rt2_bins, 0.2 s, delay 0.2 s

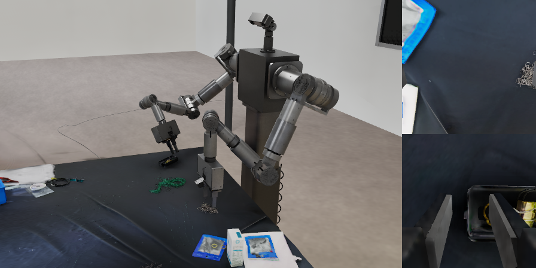R 406 -216 59, -27 43 -86, 84 55 1, 24. L 458 429 121, 2 3 -100, 1 -100 -3, 80. Camera 946 1677 872, -32 -88 -34, -94 34 0

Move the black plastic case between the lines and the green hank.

0 128 128 121 128 128 128 184 128 128 128 128 128 128 0
